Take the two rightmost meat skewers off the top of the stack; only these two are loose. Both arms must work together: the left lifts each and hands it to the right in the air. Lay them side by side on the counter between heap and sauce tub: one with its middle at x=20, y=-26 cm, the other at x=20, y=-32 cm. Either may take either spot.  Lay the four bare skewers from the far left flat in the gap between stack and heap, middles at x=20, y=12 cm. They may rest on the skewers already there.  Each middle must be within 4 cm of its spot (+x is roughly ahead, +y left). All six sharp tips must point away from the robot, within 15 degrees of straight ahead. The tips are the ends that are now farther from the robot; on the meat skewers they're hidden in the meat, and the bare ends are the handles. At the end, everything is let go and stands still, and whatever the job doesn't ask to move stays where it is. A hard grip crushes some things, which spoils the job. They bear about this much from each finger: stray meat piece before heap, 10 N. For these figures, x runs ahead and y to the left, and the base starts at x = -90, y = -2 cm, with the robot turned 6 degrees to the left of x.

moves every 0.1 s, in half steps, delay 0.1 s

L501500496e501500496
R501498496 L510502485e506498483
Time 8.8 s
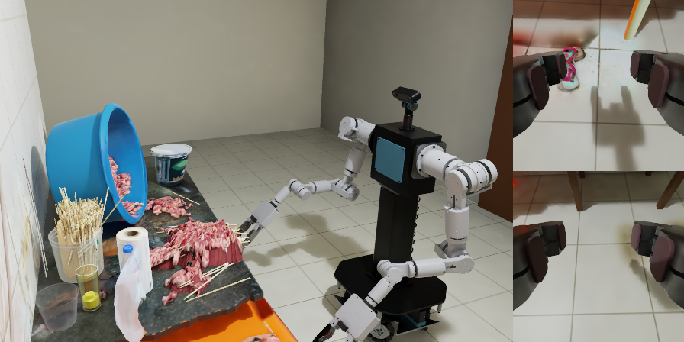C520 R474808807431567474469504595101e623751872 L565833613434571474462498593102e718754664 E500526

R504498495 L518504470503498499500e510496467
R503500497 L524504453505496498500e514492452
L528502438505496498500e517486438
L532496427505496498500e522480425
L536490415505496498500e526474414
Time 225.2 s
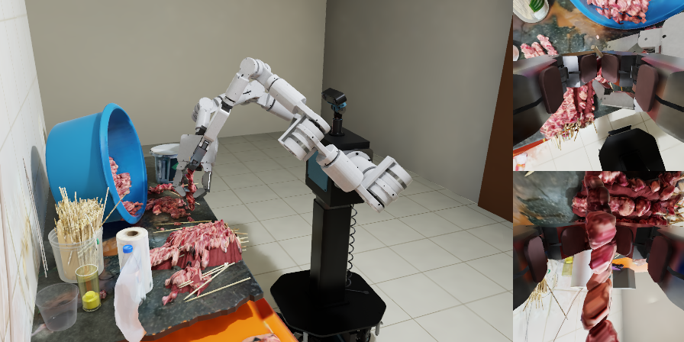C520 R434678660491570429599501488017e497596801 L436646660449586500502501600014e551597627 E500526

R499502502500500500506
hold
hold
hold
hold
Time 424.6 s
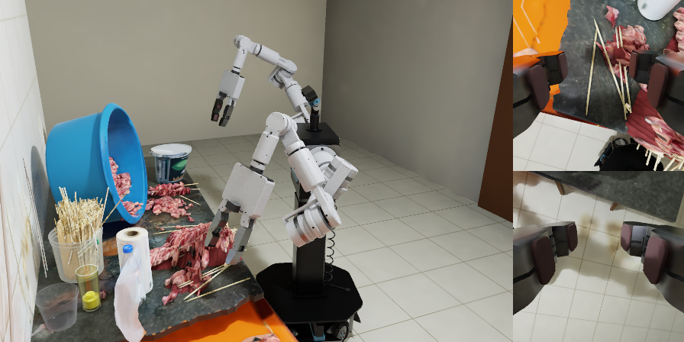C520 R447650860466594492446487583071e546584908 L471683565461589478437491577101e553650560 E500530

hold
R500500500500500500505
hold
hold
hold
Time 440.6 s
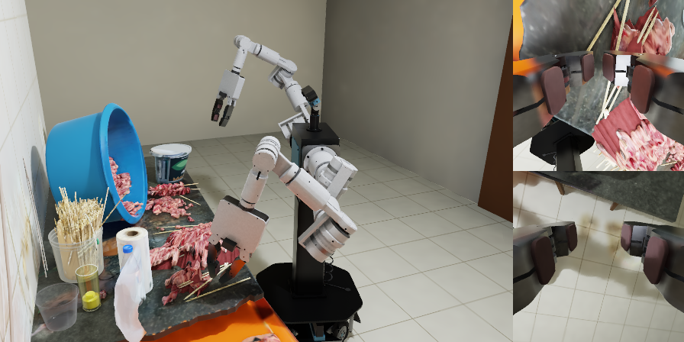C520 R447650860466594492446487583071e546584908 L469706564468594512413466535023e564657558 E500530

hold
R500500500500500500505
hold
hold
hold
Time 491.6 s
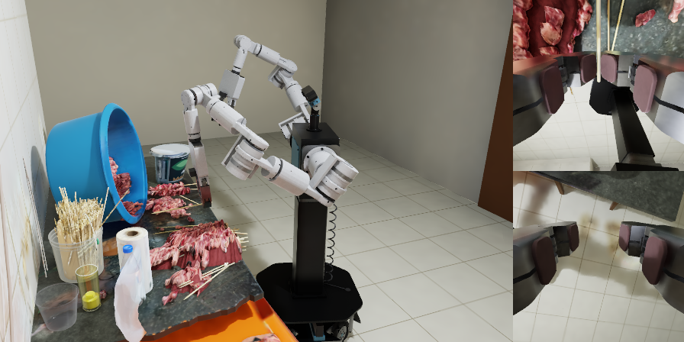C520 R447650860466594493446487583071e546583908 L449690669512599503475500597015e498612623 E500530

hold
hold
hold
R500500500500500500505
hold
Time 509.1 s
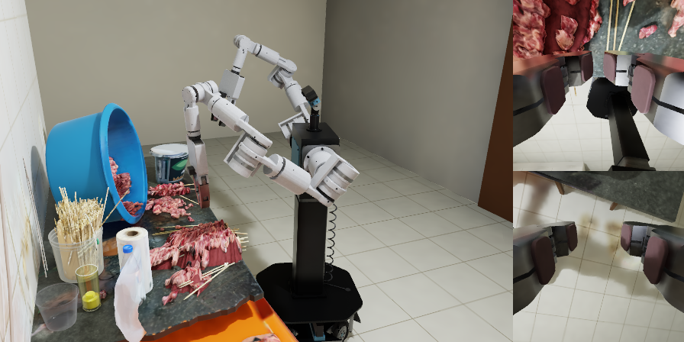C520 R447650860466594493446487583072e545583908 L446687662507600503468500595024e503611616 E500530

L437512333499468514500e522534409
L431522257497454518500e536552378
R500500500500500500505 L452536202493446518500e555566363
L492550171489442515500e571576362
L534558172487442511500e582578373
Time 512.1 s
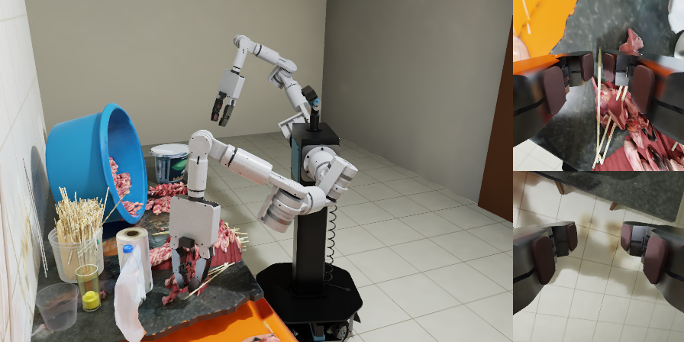C520 R447650860466594493446487583071e545583908 L448704546491598485413499549026e528636573 E500530

hold
R500500500500500500505
hold
hold
hold
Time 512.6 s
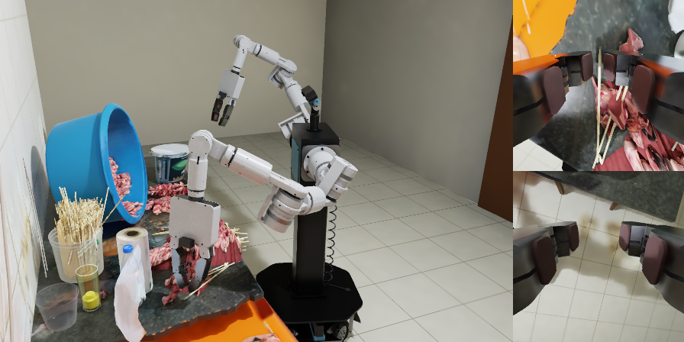C520 R447650860466594493446487583068e545583908 L448704546491598485413499549024e528636573 E500530

R500500500500500500505
hold
hold
hold
hold
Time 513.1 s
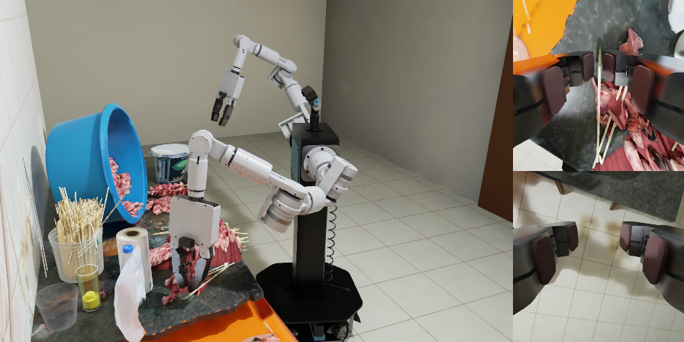C520 R447650860466594493446487583073e545583908 L448704546491598485413499549023e528636573 E500530

hold
hold
R500500500500500500505
hold
hold
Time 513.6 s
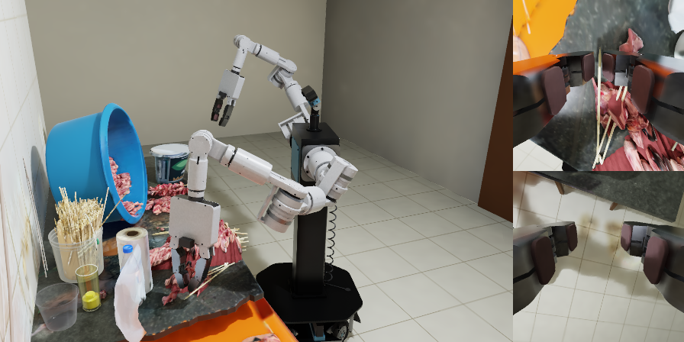C520 R447650860466594493446487583070e545583908 L448704546491598485413499549026e528636573 E500530

hold
R500500500500500500505
hold
hold
hold
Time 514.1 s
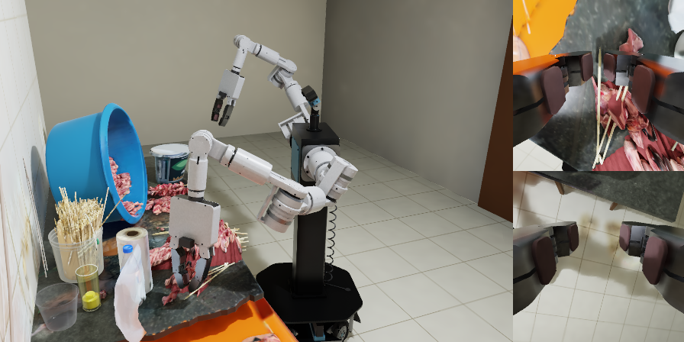C520 R447650860466594493446487583068e545583908 L448704546491598485413499549025e528636573 E500530

R500500500500500500505
hold
hold
hold
hold
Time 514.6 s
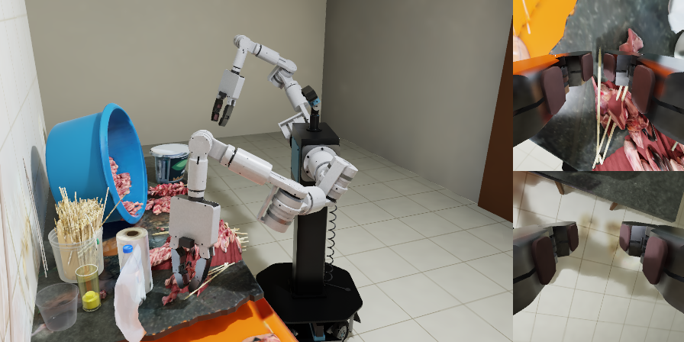C520 R447650860466594493446487583073e545583908 L448704546491598485413499549024e528636573 E500530

hold
hold
R500500500500500500505
hold
hold
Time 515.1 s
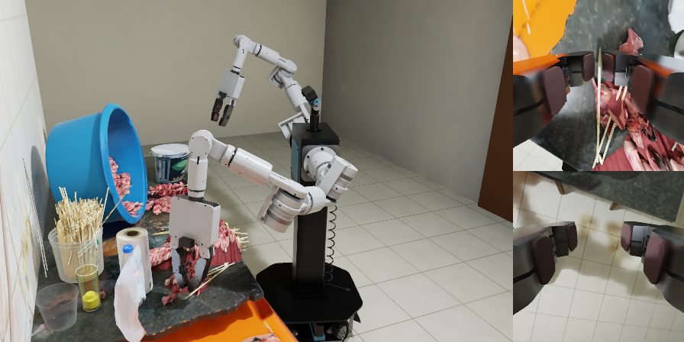C520 R447650860466594493446487583069e545583908 L448704547491598485413499549024e528636573 E500530

hold
R500500500500500500505
hold
hold
hold
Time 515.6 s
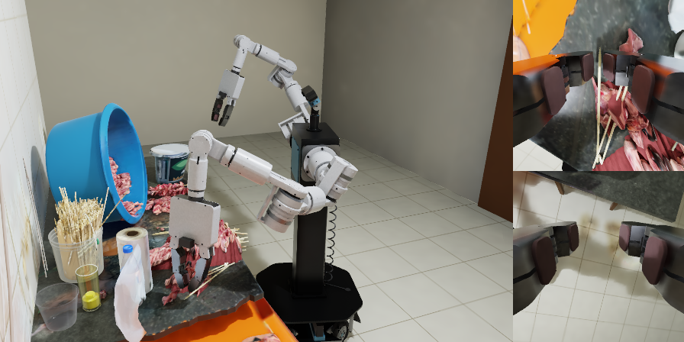C520 R447650860466594493446487583070e545583908 L448704547491598485413499549026e528636573 E500530

hold
hold
hold
hold
hold
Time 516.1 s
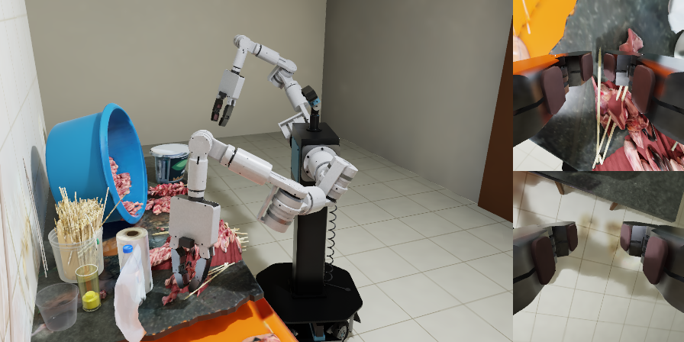C520 R447650860466594493446487583073e545583908 L448704547491598485413499549025e528636573 E500530

hold
hold
R500500500500500500505
hold
hold
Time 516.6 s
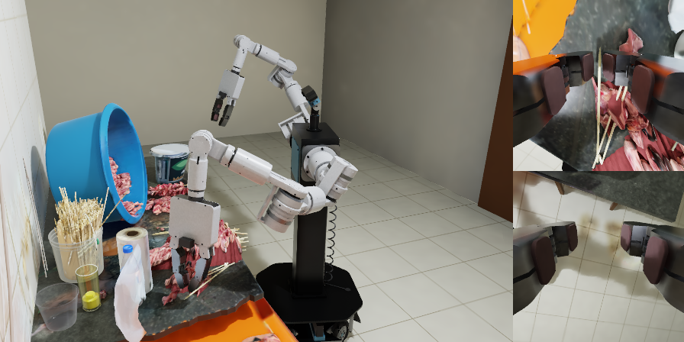C520 R447650860466594493446487583069e545583908 L448704547491598485413499549023e528636573 E500530

hold
R500500500500500500505
hold
hold
hold
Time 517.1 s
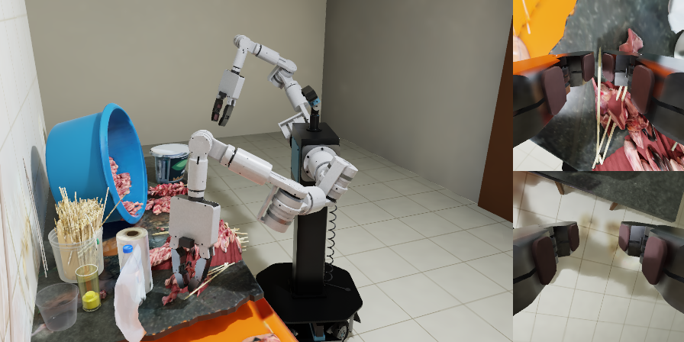C520 R447650860466594493446487583070e545583908 L448704547491598485413499549026e528636573 E500530

hold
hold
hold
R500500500500500500506
hold
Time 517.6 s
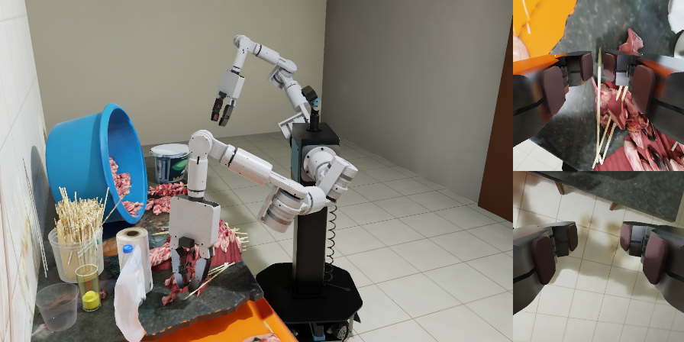C520 R447650860466594493446487583073e545583908 L448704547491598485413499549025e528636573 E500530

hold
hold
R500502500500500500505
hold
hold
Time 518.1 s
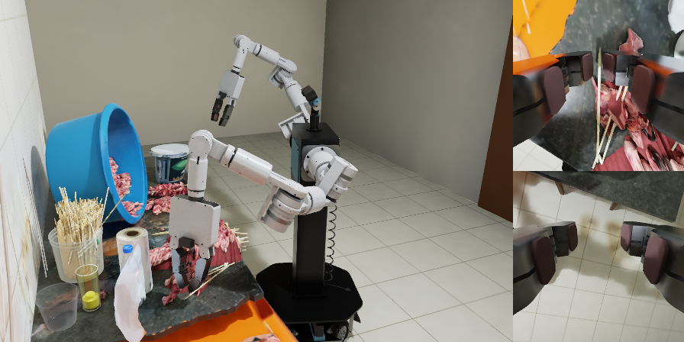C520 R447650860466594493446487583068e545583908 L448704547491598485413499549023e528636573 E500530

hold
hold
hold
hold
R500500500500500500505
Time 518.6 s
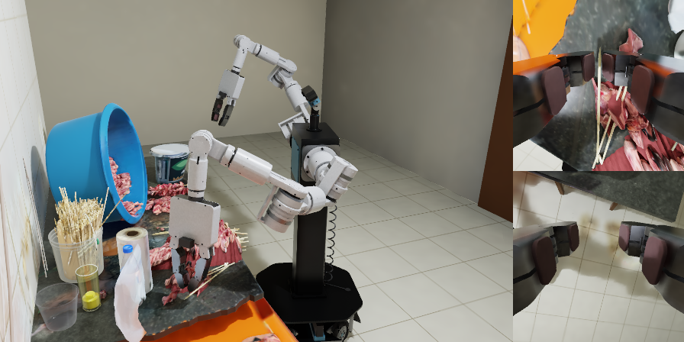C520 R447650860466594493446487583072e545583908 L448704547491598485413499549025e528636573 E500530

hold
hold
hold
R500500500500500500506
hold
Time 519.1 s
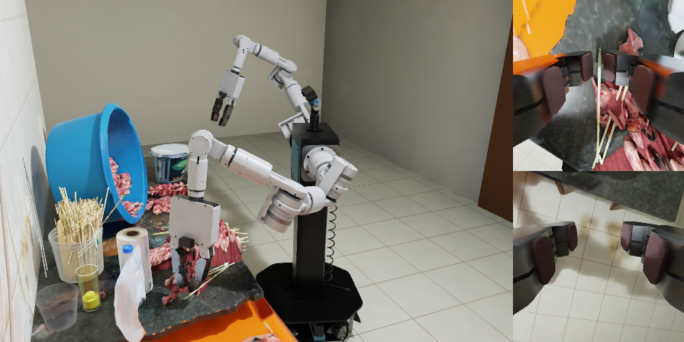C520 R447650860466594493446487583073e545583908 L448704547491598485413499549025e528637573 E500530

hold
L500512502
L498524502
L498530502
L498528502
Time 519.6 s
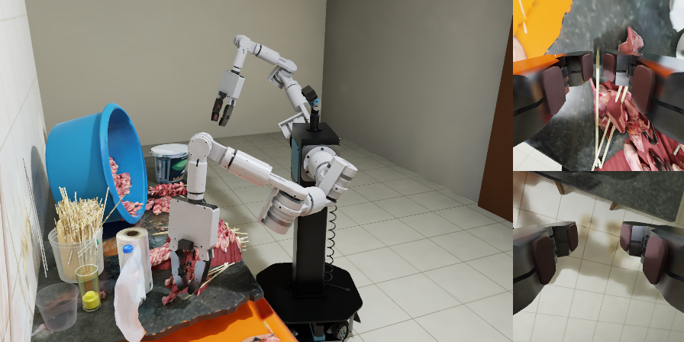C520 R447650860466594493446487583067e545583908 L447707547490598485413499549023e528638572 E500530

R500500500500500500505 L498518500
L498516498
L500518498
L500520498
R500500500500500500506 L498518496
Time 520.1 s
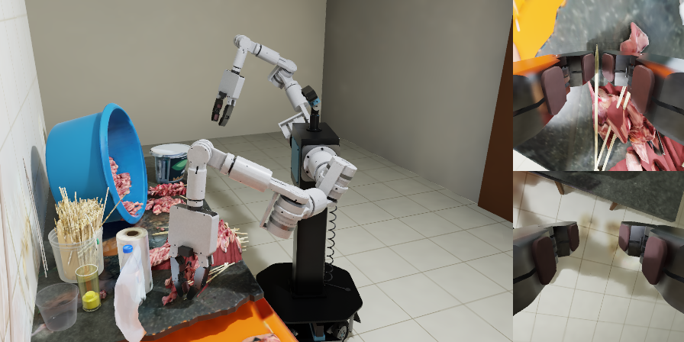C520 R447650860466594493446487583073e545583908 L446712547491598485413499549023e529641571 E500530

L500510498500500500493
L500502500500500500491
hold
hold
hold
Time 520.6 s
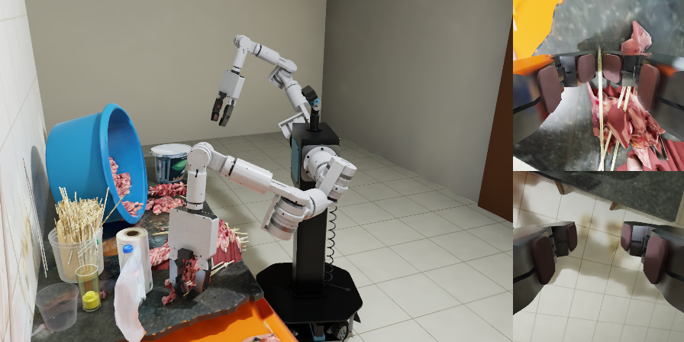C520 R447650860466594493446487583072e545583908 L446714547490598485413499549017e529641571 E500530

hold
hold
hold
hold
hold
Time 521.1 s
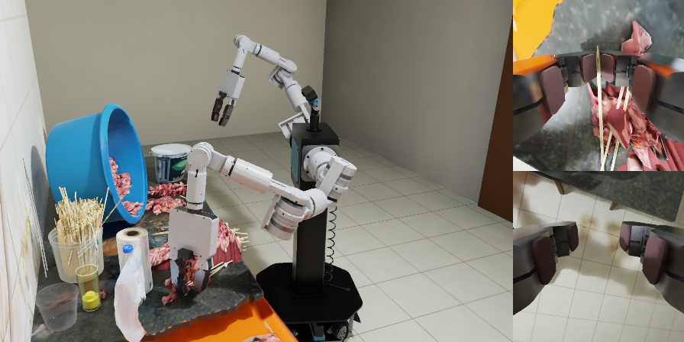C520 R447650860466594493446487583068e545583908 L446714547490598485413499549016e529641571 E500530

R500500500500500500505
hold
hold
hold
hold
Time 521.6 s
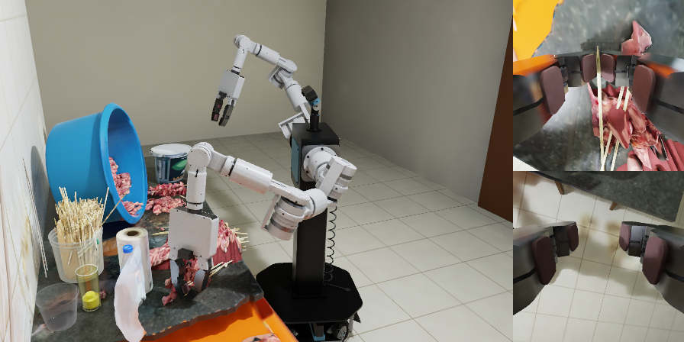C520 R447650860466594493446487583073e545583908 L446714547490598485413499549016e529641571 E500530

hold
hold
hold
hold
hold
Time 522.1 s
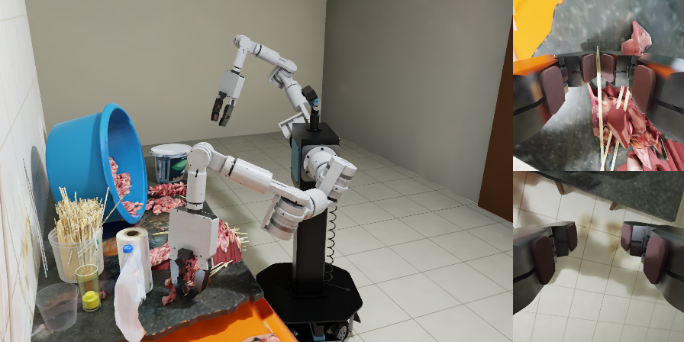C520 R447650860466594493446487583071e545583908 L446714547490598485413499549016e529641571 E500530

hold
R500500500500500500505
hold
hold
hold
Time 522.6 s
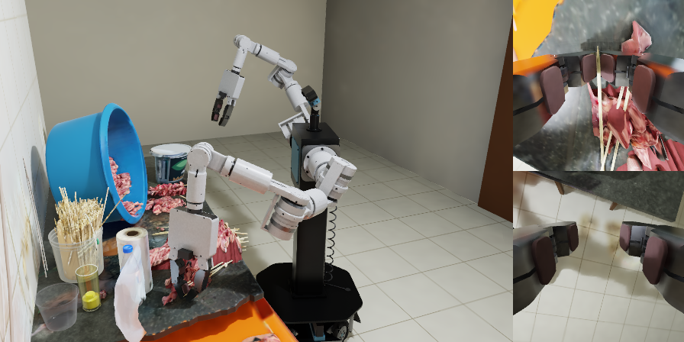C520 R447650860466594493446487583068e545583908 L446714547490598485413499549016e529641571 E500530

R500500500500500500505
hold
hold
hold
R500500500500500500505
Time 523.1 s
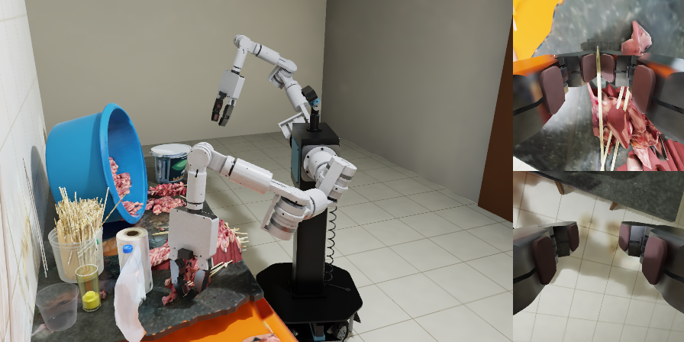C520 R447650860466594493446487583073e545583908 L446714547490598485413499549016e529641571 E500530

hold
hold
hold
R500500500500500500505
hold
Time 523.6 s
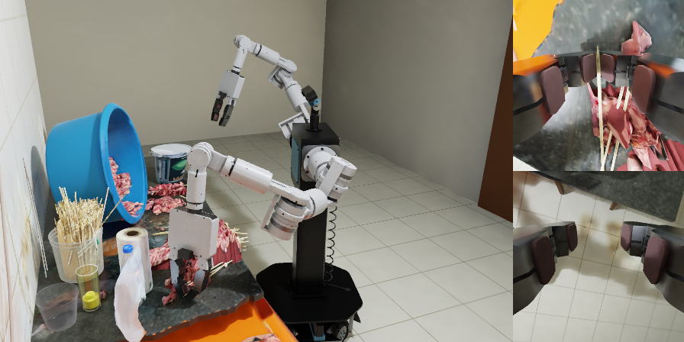C520 R447650860466594493446487583072e545583908 L446714547490598485413499549016e529641571 E500530

hold
hold
hold
hold
hold
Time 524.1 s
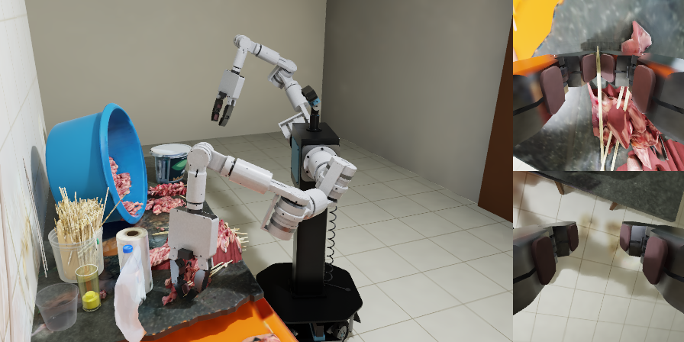C520 R447650860466594493446487583068e545583908 L446714547490598485413499549016e529641571 E500530

R500500500500500500505
hold
L500496500
L500494500
R500500500500500500506 L506496496
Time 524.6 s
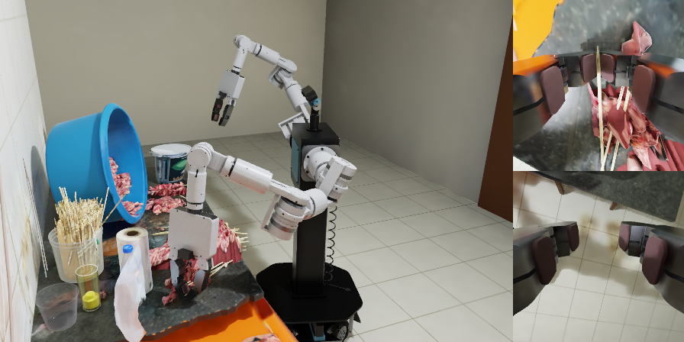C520 R447650860466594493446487583073e545583908 L446714546491598485413499549016e530642570 E500530

L510498495
L510500495
L510500495
L508500495
L508498495
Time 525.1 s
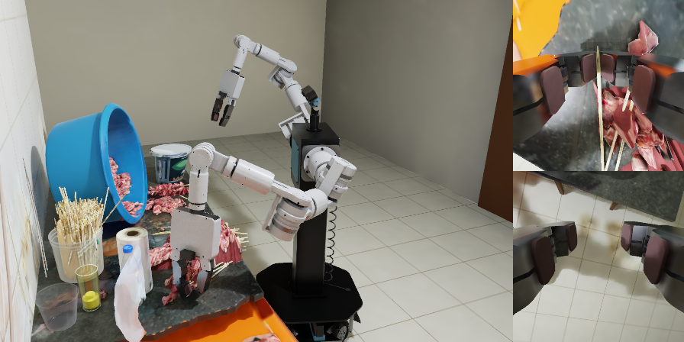C520 R447650860466594493446487583071e546583908 L449714545491598485413499549016e531642570 E500530

L506500496
R500500500500500500505 L506500496
L506500496
L504500496
L504500498
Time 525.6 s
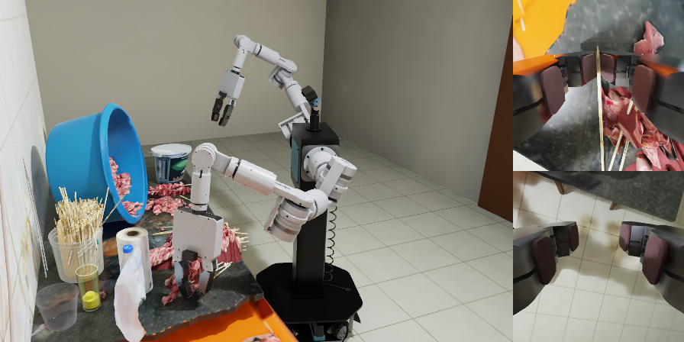C520 R447650860466594493446487583068e545583908 L450714544491598485413499549016e532642569 E500530

R500500500500500500505 L504500498
L504500498
L506500498
L506500496
L504500496
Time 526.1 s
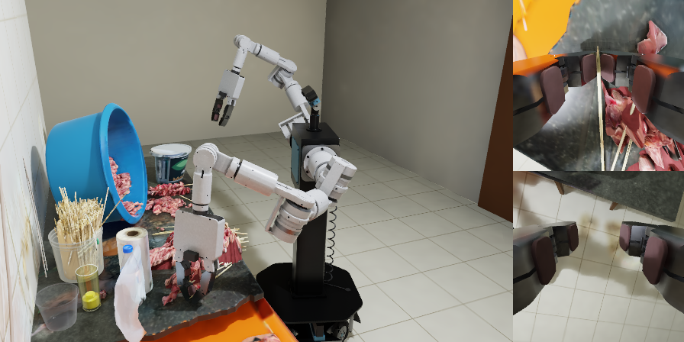C520 R447650860466594493446487583072e545583908 L451714544491598485413499549016e533643568 E500530

L504500498
L504500498
R500500500500500500505 L504500496
L504500496
L504500498
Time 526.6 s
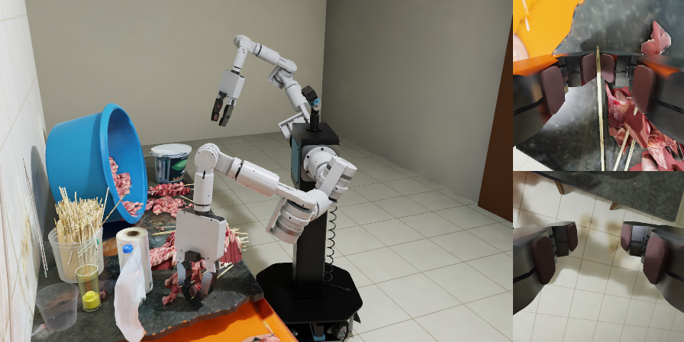C520 R447650860466594493446487583069e545583908 L452714543491598485413499549016e534643568 E500530

hold
R500500500500500500506
hold
hold
hold
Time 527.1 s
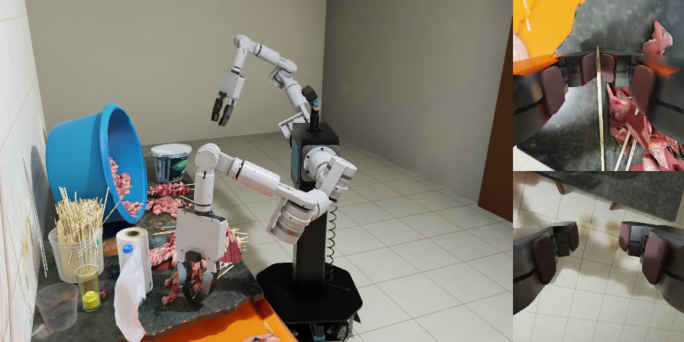C520 R447650860466594493446487583069e546583908 L453714543491598485413499549016e534643568 E500530

hold
hold
hold
R500500500500500500505
hold
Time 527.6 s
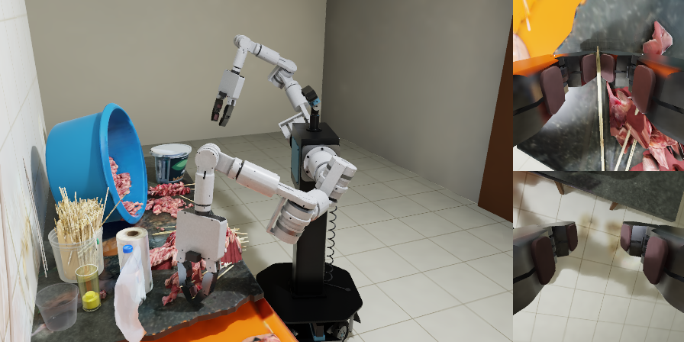C520 R447650860466594493446487583073e545583908 L453714543491598485413499549016e534643568 E500530

hold
hold
R500500500500500500505
hold
hold
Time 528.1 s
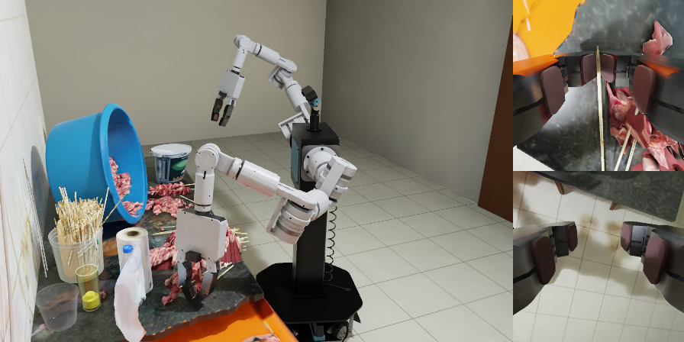C520 R447650860466594493446487583069e545583908 L453714543491598485413499549016e534643568 E500530

hold
R500500500500500500505
hold
hold
hold
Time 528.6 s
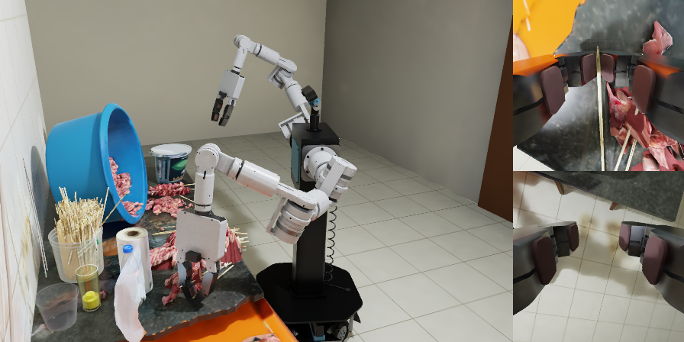C520 R447650860466594493446487583069e545583908 L453714543491598485413499549016e534643568 E500530

hold
hold
hold
hold
hold
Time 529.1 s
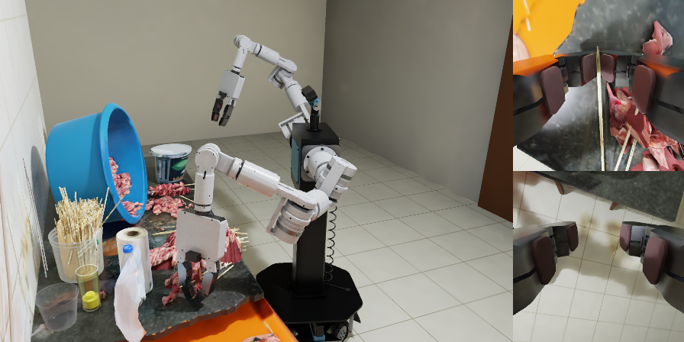C520 R447650860466594493446487583073e545583908 L453714543491598485413499549016e534643568 E500530

hold
hold
R500500500500500500505
hold
hold
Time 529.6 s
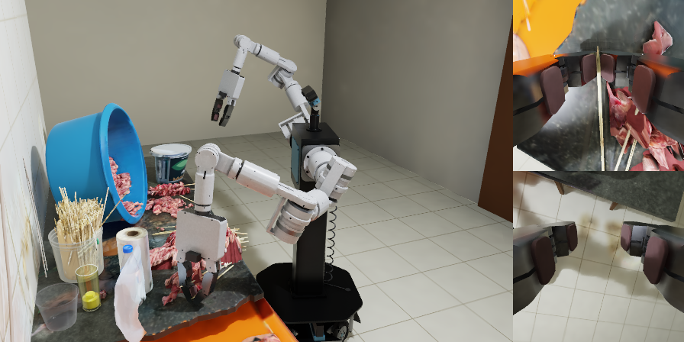C520 R447650860466594493446487583069e545583908 L453714543491598485413499549016e534643568 E500530

hold
R500500500500500500506
hold
hold
hold
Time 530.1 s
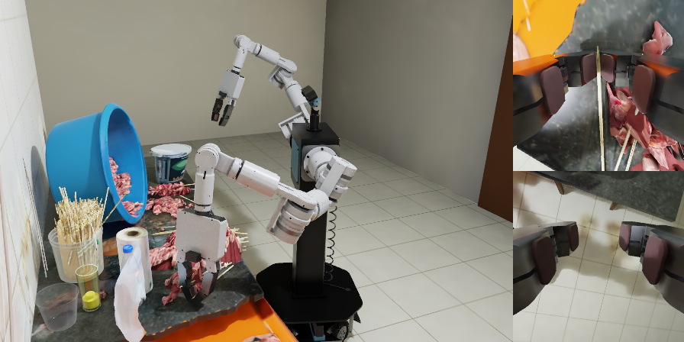C520 R447650860466594493446487583069e545583908 L453714543491598485413499549016e534643568 E500530

hold
hold
hold
hold
hold
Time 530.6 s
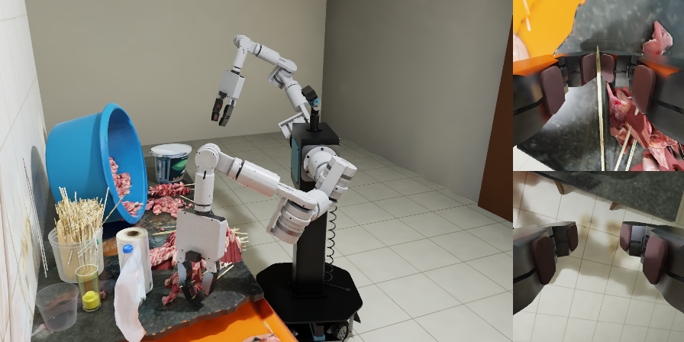C520 R447650860466594493446487583073e546583908 L453714543491598485413499549016e534643568 E500530

hold
hold
R500500500500500500505
hold
hold
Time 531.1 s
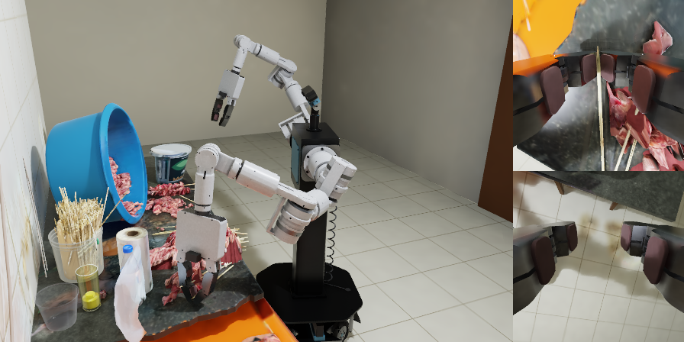C520 R447650860466594493446487583069e545583908 L453714543491598485413499549016e534643568 E500530

hold
R500500500500500500506
hold
hold
hold
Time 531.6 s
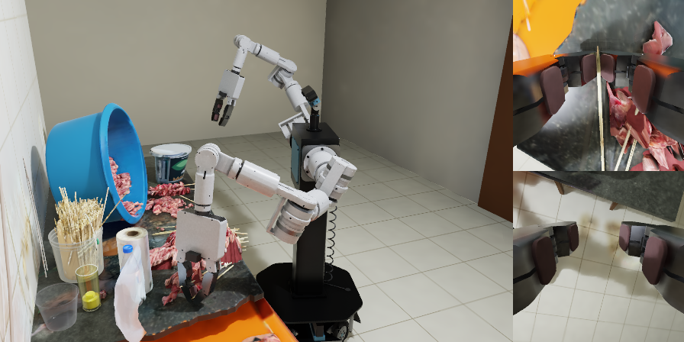C520 R447650860466594493446487583070e545583908 L453714543491598485413499549016e534643568 E500530

hold
hold
hold
hold
hold
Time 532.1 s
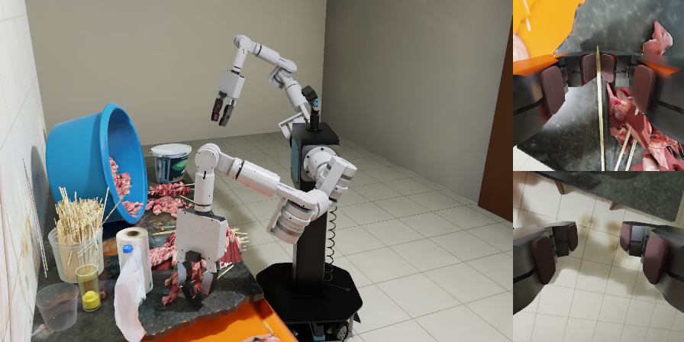C520 R447650860466594493446487583073e545583908 L453714543491598485413499549016e534643568 E500530

hold
hold
R500500500500500500505
hold
hold
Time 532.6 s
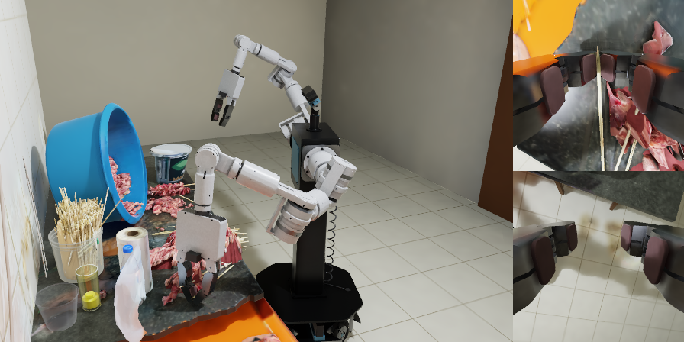C520 R447650860466594493446487583069e545583908 L453714543491598485413499549016e534643568 E500530

hold
R500500500500500500505
hold
hold
hold
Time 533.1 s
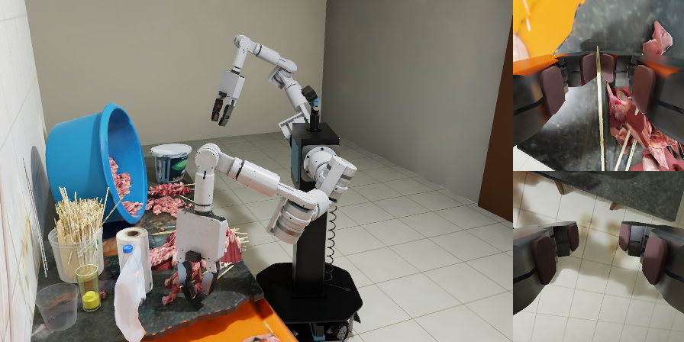C520 R447650860466594493446487583069e545583908 L453714543491598485413499549016e534643568 E500530

hold
hold
hold
hold
L500488500
